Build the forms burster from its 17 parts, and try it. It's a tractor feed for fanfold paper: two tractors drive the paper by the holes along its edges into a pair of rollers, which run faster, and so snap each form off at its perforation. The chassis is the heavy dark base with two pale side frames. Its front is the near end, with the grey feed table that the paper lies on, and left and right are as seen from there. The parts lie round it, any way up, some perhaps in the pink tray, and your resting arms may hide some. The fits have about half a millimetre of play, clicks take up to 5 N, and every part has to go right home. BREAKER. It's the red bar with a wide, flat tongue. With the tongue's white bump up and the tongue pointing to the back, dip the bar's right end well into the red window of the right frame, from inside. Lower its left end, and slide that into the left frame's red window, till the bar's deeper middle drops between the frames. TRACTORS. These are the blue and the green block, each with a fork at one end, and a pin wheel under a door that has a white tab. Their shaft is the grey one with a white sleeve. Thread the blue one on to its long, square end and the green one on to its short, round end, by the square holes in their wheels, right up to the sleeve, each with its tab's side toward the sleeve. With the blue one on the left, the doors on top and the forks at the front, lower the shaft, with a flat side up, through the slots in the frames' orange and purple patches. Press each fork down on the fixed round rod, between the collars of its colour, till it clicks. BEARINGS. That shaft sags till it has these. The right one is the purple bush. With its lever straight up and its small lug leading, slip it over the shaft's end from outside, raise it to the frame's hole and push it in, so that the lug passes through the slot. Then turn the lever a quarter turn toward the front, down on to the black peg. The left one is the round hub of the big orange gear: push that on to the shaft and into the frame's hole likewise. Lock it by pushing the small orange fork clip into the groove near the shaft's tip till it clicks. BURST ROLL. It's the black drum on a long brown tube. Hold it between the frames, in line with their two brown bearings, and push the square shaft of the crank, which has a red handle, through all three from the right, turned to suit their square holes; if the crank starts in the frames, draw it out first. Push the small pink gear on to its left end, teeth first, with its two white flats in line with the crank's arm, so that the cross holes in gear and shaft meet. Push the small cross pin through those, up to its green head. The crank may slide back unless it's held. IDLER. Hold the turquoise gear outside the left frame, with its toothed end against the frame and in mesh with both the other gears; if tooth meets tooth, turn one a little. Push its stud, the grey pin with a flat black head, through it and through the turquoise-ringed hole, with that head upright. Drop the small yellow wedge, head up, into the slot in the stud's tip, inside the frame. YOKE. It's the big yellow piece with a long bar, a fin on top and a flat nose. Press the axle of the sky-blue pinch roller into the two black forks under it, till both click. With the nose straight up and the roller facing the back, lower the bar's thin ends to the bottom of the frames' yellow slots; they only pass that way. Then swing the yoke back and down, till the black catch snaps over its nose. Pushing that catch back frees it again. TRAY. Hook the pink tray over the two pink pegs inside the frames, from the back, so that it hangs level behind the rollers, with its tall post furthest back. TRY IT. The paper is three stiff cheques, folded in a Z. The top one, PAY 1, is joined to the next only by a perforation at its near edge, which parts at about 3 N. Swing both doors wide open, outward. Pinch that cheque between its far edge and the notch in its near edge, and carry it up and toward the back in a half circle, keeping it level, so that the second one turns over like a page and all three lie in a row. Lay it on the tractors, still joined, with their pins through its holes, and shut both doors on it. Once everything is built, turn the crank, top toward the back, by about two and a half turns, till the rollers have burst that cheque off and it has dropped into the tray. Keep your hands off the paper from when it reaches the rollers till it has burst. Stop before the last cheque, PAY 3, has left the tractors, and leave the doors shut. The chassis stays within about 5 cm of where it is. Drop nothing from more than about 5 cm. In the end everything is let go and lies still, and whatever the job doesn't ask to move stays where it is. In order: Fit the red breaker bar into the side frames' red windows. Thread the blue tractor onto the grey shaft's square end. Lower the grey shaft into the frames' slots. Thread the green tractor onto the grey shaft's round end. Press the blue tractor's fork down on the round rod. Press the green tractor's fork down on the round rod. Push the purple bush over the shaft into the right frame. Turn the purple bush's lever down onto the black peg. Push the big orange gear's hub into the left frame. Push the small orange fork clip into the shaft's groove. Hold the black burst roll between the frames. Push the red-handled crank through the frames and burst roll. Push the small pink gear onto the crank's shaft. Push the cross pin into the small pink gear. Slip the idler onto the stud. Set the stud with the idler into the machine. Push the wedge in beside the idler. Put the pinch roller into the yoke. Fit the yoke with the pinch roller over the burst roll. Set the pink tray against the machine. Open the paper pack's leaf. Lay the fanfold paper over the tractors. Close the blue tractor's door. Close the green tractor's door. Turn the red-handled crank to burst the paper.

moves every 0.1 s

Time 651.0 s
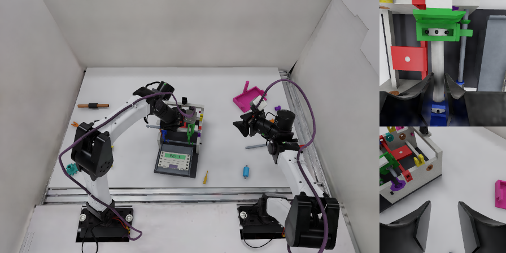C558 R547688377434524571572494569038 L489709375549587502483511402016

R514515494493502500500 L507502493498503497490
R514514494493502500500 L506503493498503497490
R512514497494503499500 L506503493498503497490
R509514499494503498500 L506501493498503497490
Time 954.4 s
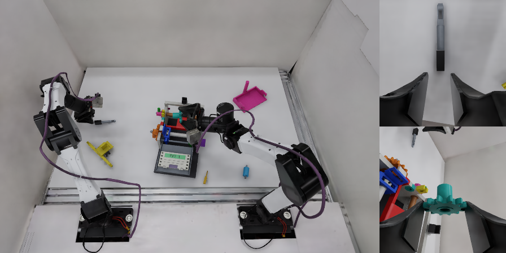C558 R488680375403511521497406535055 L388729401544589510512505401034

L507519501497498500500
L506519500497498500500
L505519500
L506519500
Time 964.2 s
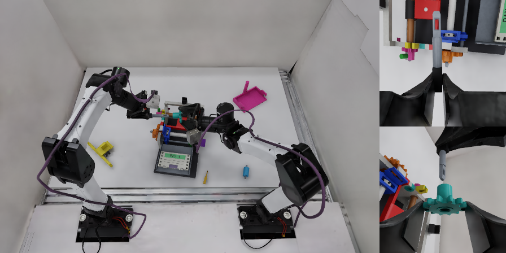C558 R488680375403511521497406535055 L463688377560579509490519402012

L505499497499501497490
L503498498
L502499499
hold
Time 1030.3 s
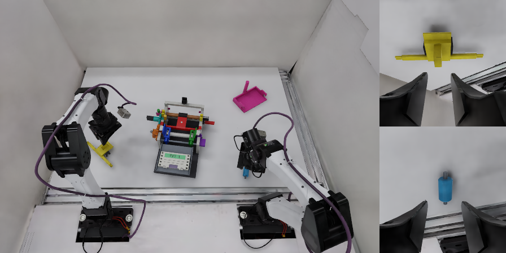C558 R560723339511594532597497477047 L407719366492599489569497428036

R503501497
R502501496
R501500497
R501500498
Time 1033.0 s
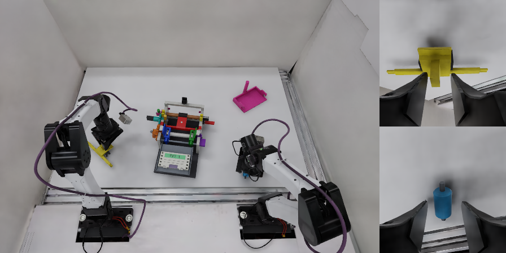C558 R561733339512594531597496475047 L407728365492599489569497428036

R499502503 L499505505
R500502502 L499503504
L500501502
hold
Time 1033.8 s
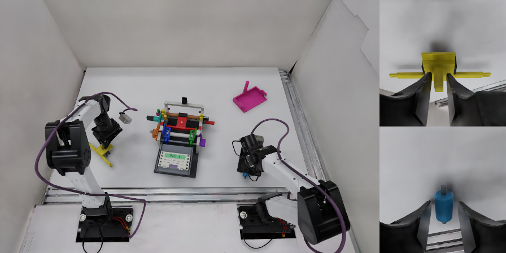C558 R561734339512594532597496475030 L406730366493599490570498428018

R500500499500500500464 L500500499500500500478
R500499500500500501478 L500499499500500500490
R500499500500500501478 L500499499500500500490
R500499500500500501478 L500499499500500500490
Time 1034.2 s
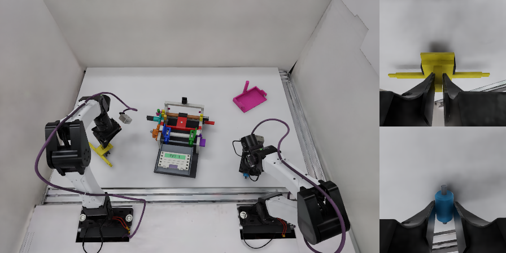C558 R561734339512594531597496475023 L406730366493599490570498428012

hold
R498499499
R498499499
hold
hold
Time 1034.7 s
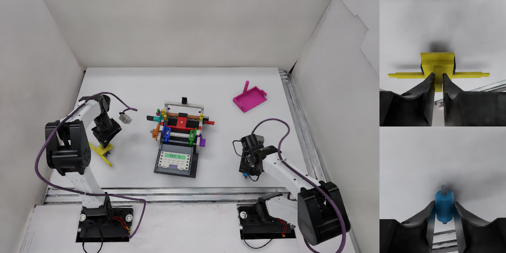C558 R561734340511594532597497475023 L406730366493599490570498428012

hold
hold
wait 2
R500491500 L498492498500496500490
R500482501 L495484497500492500490
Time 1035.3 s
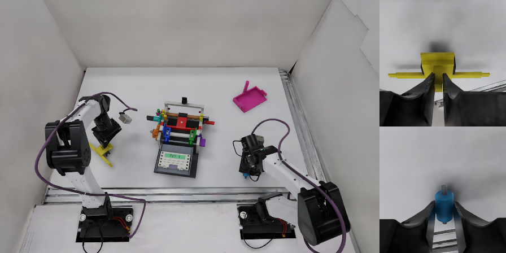C558 R561734339511594531597497475023 L406730366493599490570498429012

R500467501 L493477496500489500490
R499453505 L492470496500487500490
R499457505 L495470502502489500490
R494460505500497499490 L496468504504490500490
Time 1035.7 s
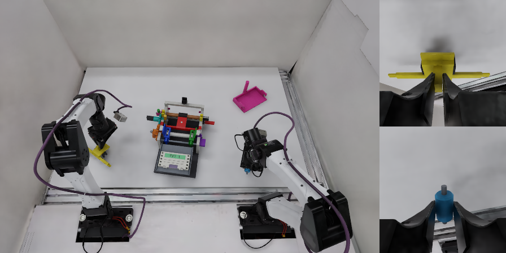C558 R560723341510594534597498475023 L404726364494599486578496437012

R490463505498493499490 L496469502503490500490
R487461509498491499490 L496469501503490501490
R479463516499487500490 L495468502503489501490
R473469518499484500490 L495468501503489501490
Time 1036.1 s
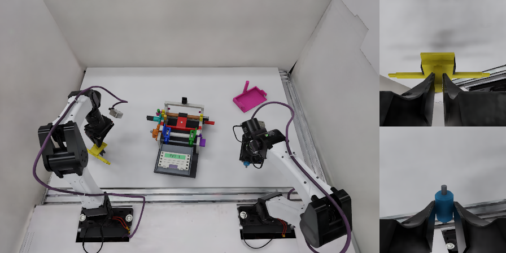C558 R556712344508594534599498483023 L403721363496599486583496445012

R468473520499482499490 L495468501503489501490
R464475522500481500490 L496474502503492501490
R462475523502481500490 L498479502503495501490
R461475522502481501490 L499484503503498501490
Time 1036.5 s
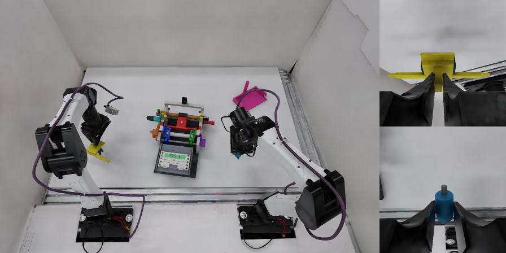C558 R547707350502594534600498499023 L402717363496599486587496451012

R459477521502480501490 L499485504503499501490
R457478520502480501490 L499485505504499501490
R456480519502480501490 L499485506504499501490
R455481516502481501490 L499487506504499501490
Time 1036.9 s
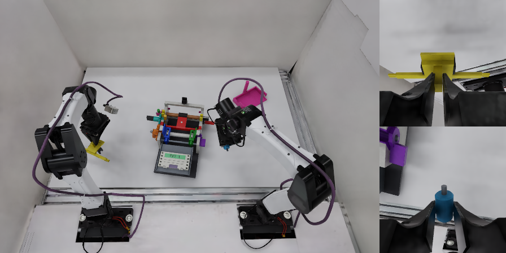C558 R533701357494594535598499520023 L402715363496599487587497451012

R454482515503481502490 L499492504
R453483513503481502490 L500497501
R451485511503481502490
R450486510503481502490
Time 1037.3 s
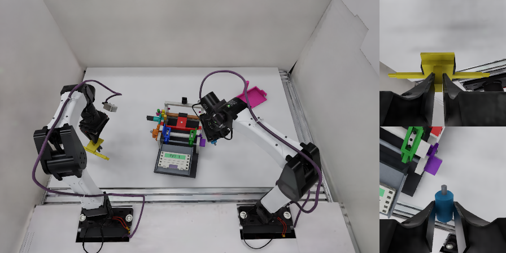C558 R520697361487593535593499538023 L402713364496599489588498452012

R449487509503480502490
R463490506502486501490
R463491504502486501490
R461492502502485501490
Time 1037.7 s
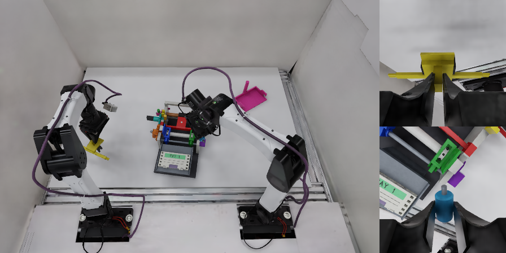C558 R508696363481592533586499551023 L402713364496599489588498452012

R452491502503482502490
R460492501503486502490
R460494498502486502490
R459494497503485502490
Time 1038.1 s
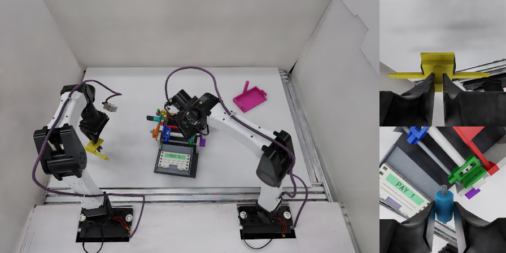C558 R497695362476592532578498563023 L402713364496599489588498452012

R450494497503483503490
R459496496503486503490
R459498493502485503490
R459498492502485503490
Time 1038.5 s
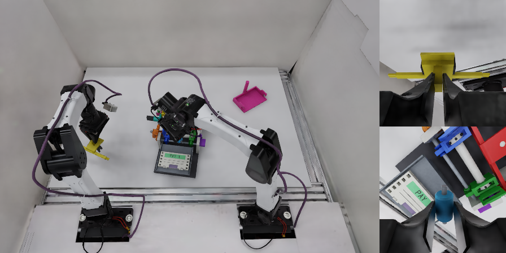C558 R485695361471591529568498573023 L402713364496599489588498452012

R450496491503483504490
R459497492503486503490
R459501487502485502490
R460501486502485502490
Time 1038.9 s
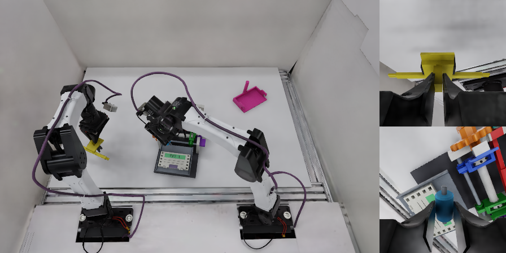C558 R473696358466590526557498582023 L402713364496599489588498452012

R453501484503484503490
R462502487502487503490
R463504482502486502490
R463505481502486503490
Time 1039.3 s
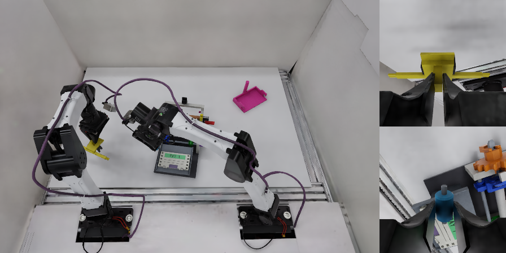C558 R462699353462590523546497589023 L402713364496599489588498452012

R456505479502484503490
R464505483502487503490
R464508479501486503490
R467512477501486502490
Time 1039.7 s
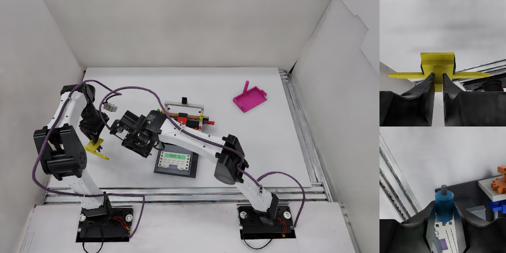C558 R454702348460590519535496593023 L402713364496599489588498452012

R461512475502485503490
R467510480502488503490
R473519481500489501490
R478526485499491499490
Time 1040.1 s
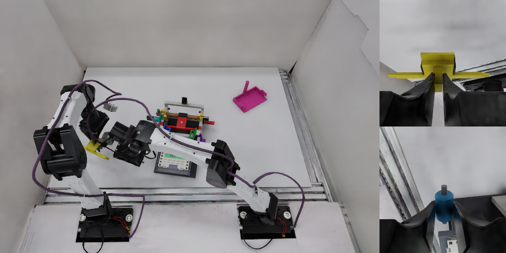C558 R445708341459590514523495597023 L402713364496599489588498452012

R477530487499492499490
R481535492499494498490
R486534494499496499490
R487526495499497501490
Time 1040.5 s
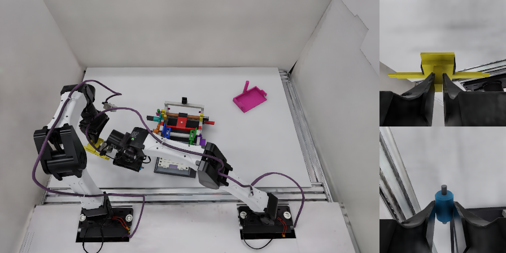C558 R443720340465593511519496598023 L402713364496599489588498452012

R487521497500497502490
R487516497500498503490
R488517497500498502490
R490518496500498502490
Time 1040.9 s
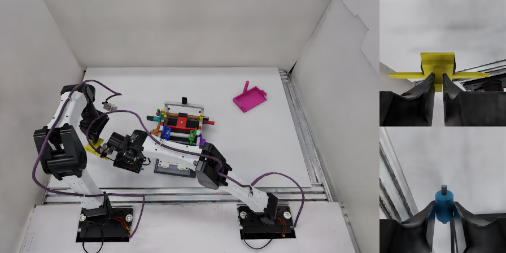C558 R443723340465593510519496598023 L402713364496599489588498452012

R490517496500498502490
R491517496500498502490
R490514496500498503490
R489514497500498504490
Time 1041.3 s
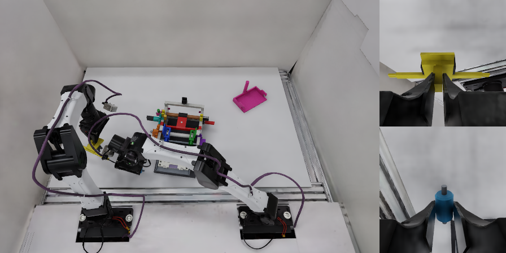C558 R443728340466593510519496598023 L402713364496599489588498452012

R490513496500498504490
R489508497500498504490
R488502497501498504490
R487498498501498505490
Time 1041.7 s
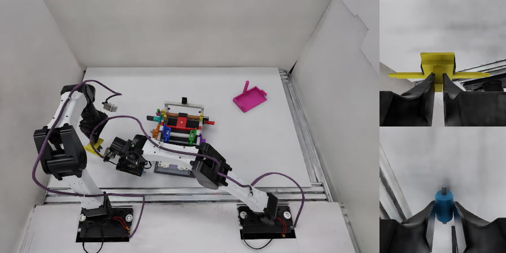C558 R443731339466594510519497598023 L402713364496599489588498452012

R488498497501498505490
R489498497501498504490
R490498497500498504490
R491498497500498503490
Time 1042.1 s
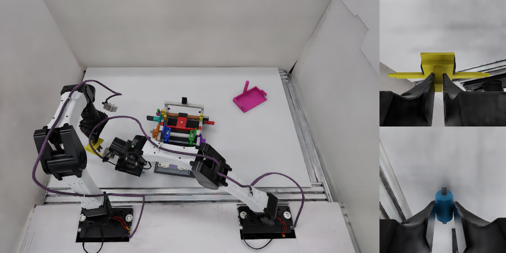C558 R442731339464593510518496598023 L402713364496599489588498452012

R493498498
R495498500
R497499501
R497499501
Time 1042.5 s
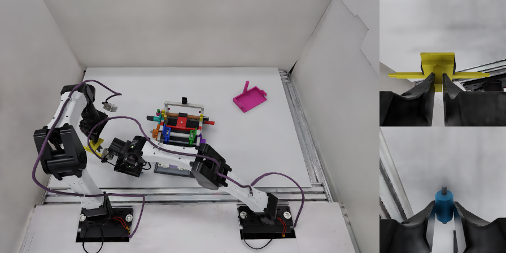C558 R441731338463592509517497599023 L402713364496599489588498452012

R498499501
hold
hold
hold
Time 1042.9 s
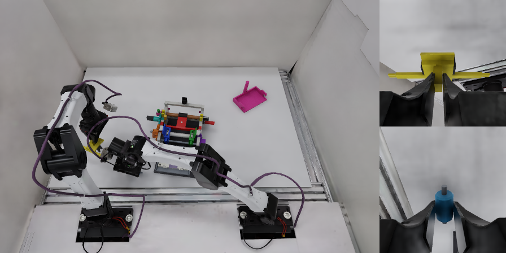C558 R440731339462592509517497599023 L402713364496599489588498452012

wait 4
R501502501
R501503501500501499490
R501505501
R501506501500501498490
R502507501500501497490
R502506501500501497490
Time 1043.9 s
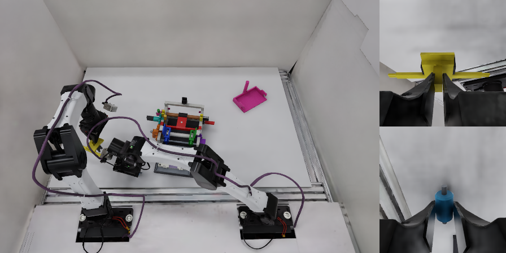C558 R439732339462592509517497599023 L402713364496599489588498452012

R505507501500501496490
R507507501500501495490
R507507501500501495490
R507507501500501495490
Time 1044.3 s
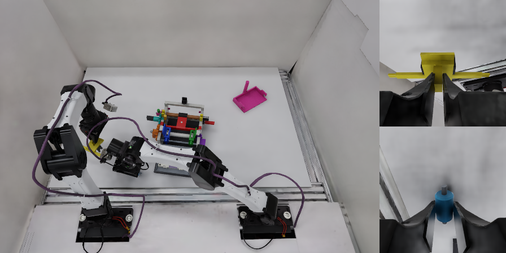C558 R439734339463593509517497599023 L402713364496599489588498452012

R508506501500501496490
R508505501500501496490
R508505500500501496490
R508505500500501496490
R508505500500501496490
R508505500500501496490
R508505499500501496490
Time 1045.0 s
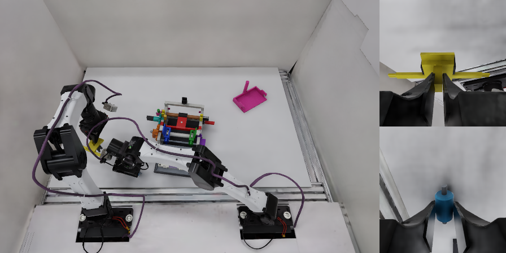C558 R439734339464593509517497599023 L402713364496599489588498452012

R507505499500501496490
R506504499500501497490
R506504500
R500500500500500500490
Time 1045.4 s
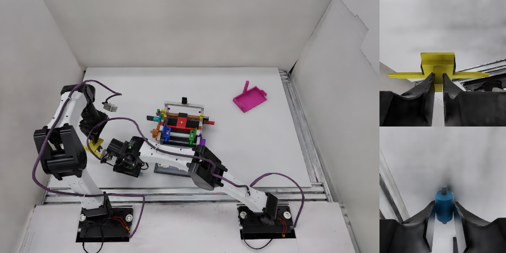C558 R440734339465593509517497599023 L402713364496599489588498452012

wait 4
R500499500
R500499500500500500522
R500499500500500500522
R499499500500500500520
R497497501
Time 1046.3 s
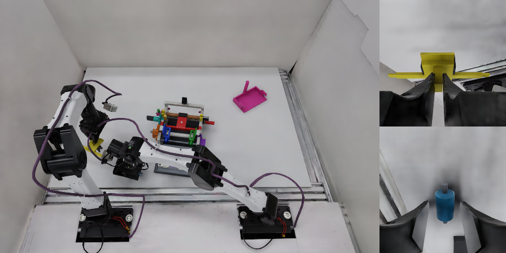C558 R440735339467594508517497599043 L402713364496599489588498452012

R496497501
R496497501
R496497501
R496497501
R497497501
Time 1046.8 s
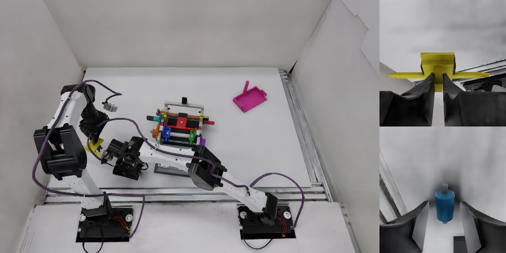C558 R440734339467594508517497599043 L402713364496599489588498452012

R497497501
R498498501
R500491500
R503484500
R506478499
R509472498
R512462497
R514453496
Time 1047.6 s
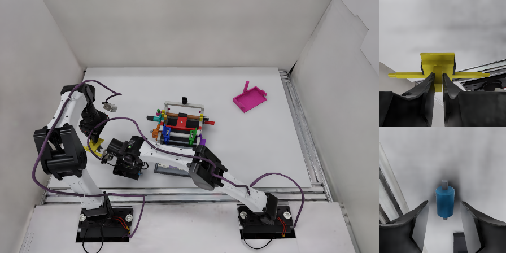C558 R441733339467594508517497599043 L402713364496599489588498452012

R518444495
R522440494
R521448495
R522448495500500502500
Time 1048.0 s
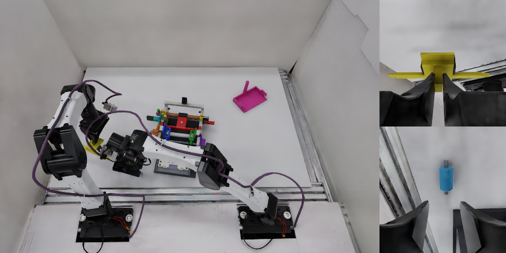C558 R445720337466593509517497599043 L402713364496599489588498452012

R522447496501500503500
R523442496501500503500
R520452497
R518452498501500504500
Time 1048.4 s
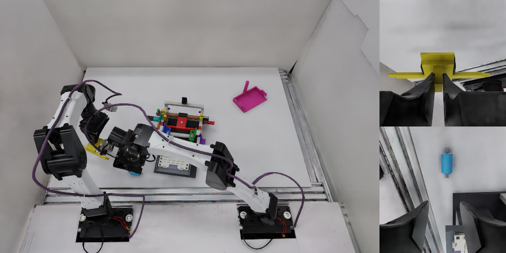C558 R448708336463593510517496599043 L402713364496599489588498452012

R515449499502500507500
R514441499503500509500
R512445500503500509500
R511445509503501511500 L506500498
